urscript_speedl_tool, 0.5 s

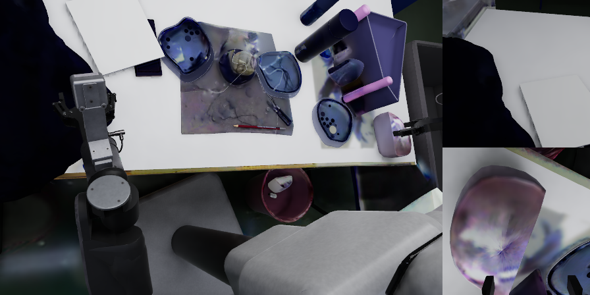R 904 734 245, -22 97 6, -87 -17 -47, 69. L -28 665 213, -22 56 80, 96 0 27, 70. Camera 849, 36 92 18, 93 -36 0

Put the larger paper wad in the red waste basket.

speedl(in_tool([-0.006, -0.048, -0.015, 0.12, -0.01, -0.01]), a=5) # right
rq_move(1) # right
speedl(in_tool([0.000, 0.000, 0.000, 0.00, 0.00, 0.00]), a=5) # left
rq_move(0) # left
